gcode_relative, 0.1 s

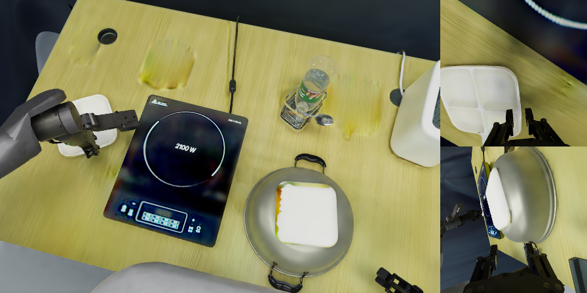R 213 -303 130, 46 81 -38, -18 -33 -93, 41. L 363 412 66, 19 12 -97, -81 -55 -23, 19. Camera 131 21 884, 34 9 -93, 25 -97 0

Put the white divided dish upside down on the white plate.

T1 G91 G1 X0.0 Y0.0 Z0.0 A0.0 B0.0 C0.0 S40.3
T2 G91 G1 X2.5 Y-0.1 Z-6.8 A0.0 B0.0 C0.0 S17.9
